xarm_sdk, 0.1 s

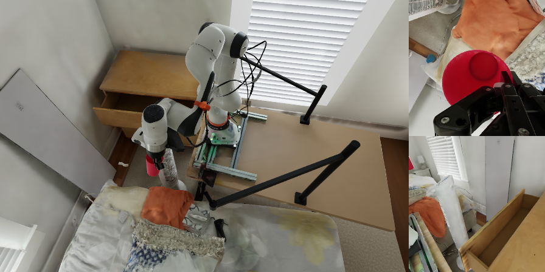R 167 464 1145, 11 9 -99, -64 77 0, 5. Camera -160 864 2065, 15 -55 -82, -96 -27 0
arm.set_servo_cartesian([167.4, 463.7, 1144.9, -179.7, 8.1, -140.1])
arm.set_gripper_position(48)

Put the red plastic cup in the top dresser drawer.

arm.set_servo_cartesian([199.5, 461.1, 1137.9, -180.1, 7.5, -145.2])
arm.set_gripper_position(0)
